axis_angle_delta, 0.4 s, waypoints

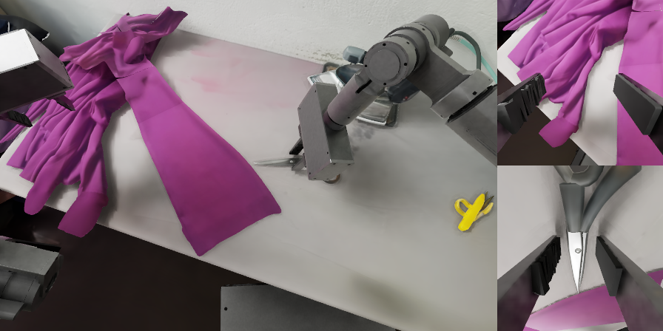R 478 54 21, 0 21 -98, -100 -2 0, 34. L 513 523 175, 31 14 -94, 43 -90 0, 68. Camera 239 182 551, 39 -3 -92, -3 -100 2

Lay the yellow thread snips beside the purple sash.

right position: 0.0 0.0 1.6; rotation: 0.24 -0.16 0.96 0.1; gripper: 3.3
left position: 0.0 0.0 0.0
